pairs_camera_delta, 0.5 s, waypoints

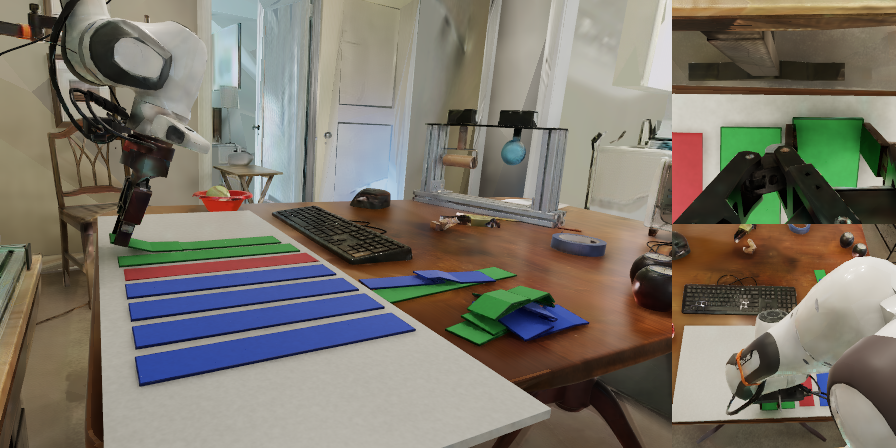R -353 20 745, -33 94 4, -49 -21 85, 49. Camera 249, 5 -97 -22

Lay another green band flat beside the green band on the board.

position x=+9 y=+0 z=+12 rotation rx=+0.6 ry=+0.6 rz=-0.5 grip=-13
